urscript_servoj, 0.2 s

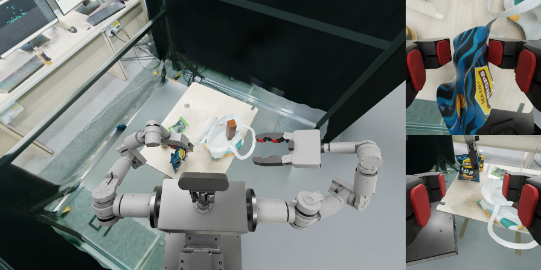R joints 157 -25 74 99 130 -94 151, 314 -267 367, 18 85 -49, 98 -21 0, 106. L joints -143 -90 145 -115 -50 120 -74, 418 147 117, 18 -21 -96, -25 -95 16, 46. Camera -132 -13 1346, 47 3 -88, 4 -100 -1
servoj([2.7354, -0.4390, 1.2830, 1.7256, 2.2679, -1.6443, 2.6346]) # right
rq_move(0) # right
servoj([-2.4992, -1.5750, 2.5290, -2.0073, -0.8678, 2.0887, -1.2868]) # left
rq_move(145) # left

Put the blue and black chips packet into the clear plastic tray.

servoj([-2.5304, -1.5906, 2.5136, -1.9936, -0.8935, 2.1089, -1.3001]) # left
rq_move(170) # left
